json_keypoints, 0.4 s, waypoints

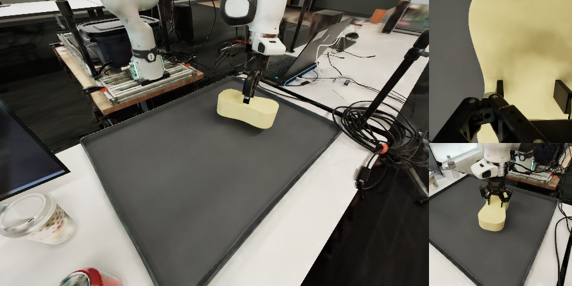R 581 112 115, 4 -14 -99, -38 91 -14, 60. Camera 923 -371 473, -51 47 -72, 67 74 1
{"arm": {"points": [576.7, 128.7, 234.1, 596.6, 75.7, 120.9, 565.7, 148.9, 109.7]}}

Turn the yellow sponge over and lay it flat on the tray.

{"arm": {"points": [570.5, 139.2, 218.0, 585.3, 43.5, 141.1, 572.4, 89.1, 104.9]}}
